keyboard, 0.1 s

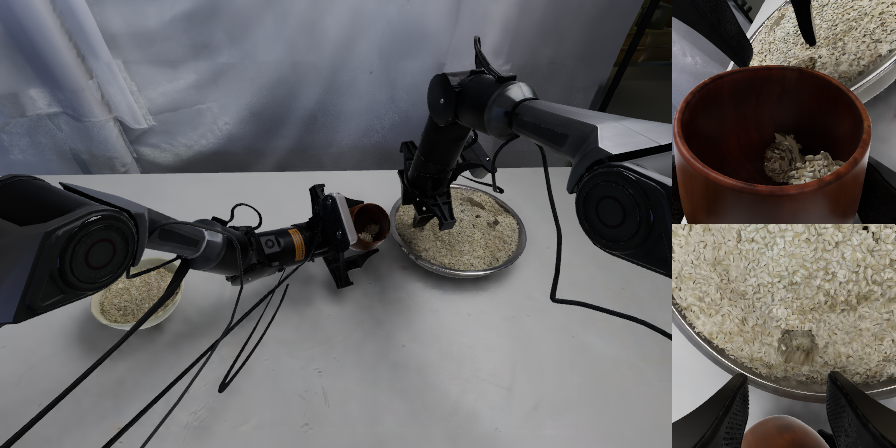R 122 414 489, -10 97 22, 25 23 -94, 40. L 38 439 475, 78 30 55, 27 63 -73, 75. Camera 495, -1 67 74, 100 2 0

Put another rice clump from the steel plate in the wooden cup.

R> a1 r1 s1 L> x15
